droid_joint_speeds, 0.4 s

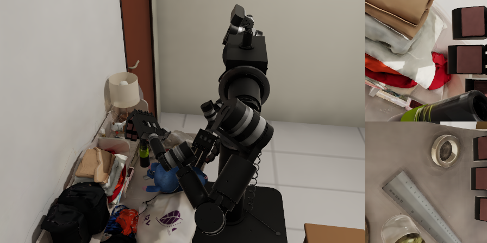R joints 109 -77 -150 -78 -39 -31 41, 177 15 51, -49 68 -55, 83 55 -6, 56, tips -27 92 160, -26 148 175, -31 170 150, -28 190 124. L joints 52 45 124 118 85 20 56, 453 235 367, -15 -78 -61, -95 27 -11, 25, tips -21 -99 156, -29 -138 154, -41 -139 116, -40 -158 90. Camera 78 1552 1392, 11 -82 -56, -99 -14 0

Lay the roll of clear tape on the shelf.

[-0.02, -0.07, 0.07, 0.13, -0.01, -0.09, -0.27, 0.53, 0.000, 0.000, 0.000, 0.000, 0.000, 0.000, 0.000, 0.000, 0.000, 0.000, 0.000, 0.000, 0.00, 0.00, 0.00, 0.00, 0.00, 0.00, 0.00, 0.81, 0.000, 0.000, 0.000, 0.000, 0.000, 0.000, 0.000, 0.000, 0.000, 0.000, 0.000, 0.000]
